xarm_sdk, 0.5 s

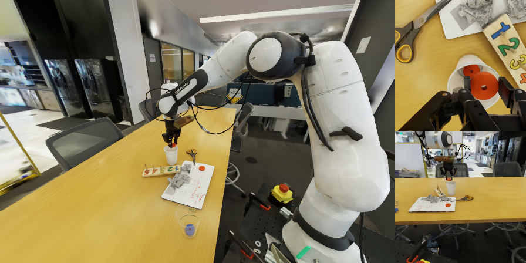R 677 15 149, 2 0 -100, -17 99 0, 37. Camera 106 448 565, 60 -68 -43, -75 -66 0
arm.set_servo_cartesian([677.2, 14.6, 149.3, 180.0, 0.9, -170.2])
arm.set_gripper_position(373)

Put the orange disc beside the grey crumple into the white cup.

arm.set_servo_cartesian([700.6, 11.9, 148.2, 180.0, -0.3, -170.5])
arm.set_gripper_position(0)
